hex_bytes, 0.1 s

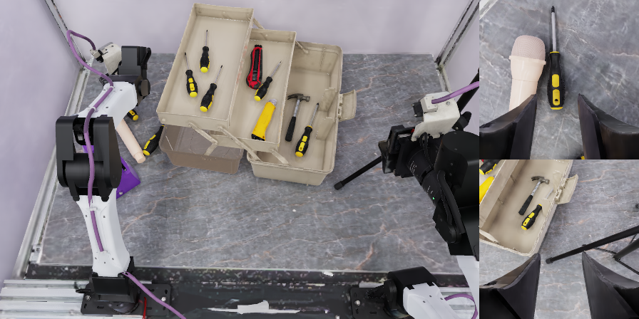R 281 656 411, -15 34 93, 99 0 16, 46. L -340 869 704, -51 64 57, 75 1 66, 40. Camera 962, -2 87 50, 100 3 0

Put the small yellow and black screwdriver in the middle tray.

8008008008008008007C8800800800800800800903
